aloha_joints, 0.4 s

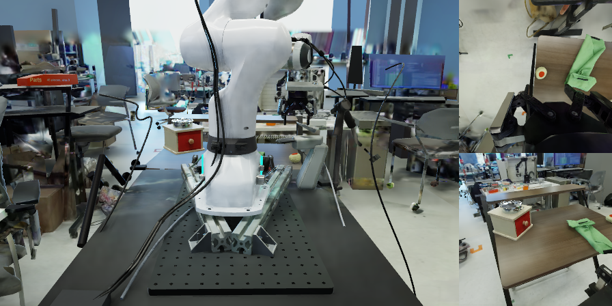R joints -24 29 1 -113 -1 142 -22, 572 -233 153, 0 0 -100, -2 100 0, 84. Camera -781 -27 413, 96 4 -27, 4 -100 0
[-0.410, 0.502, 0.020, -1.964, -0.022, 2.484, -0.390, 1.00]

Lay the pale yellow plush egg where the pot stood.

[-0.411, 0.510, 0.022, -1.954, -0.022, 2.481, -0.396, 1.00]
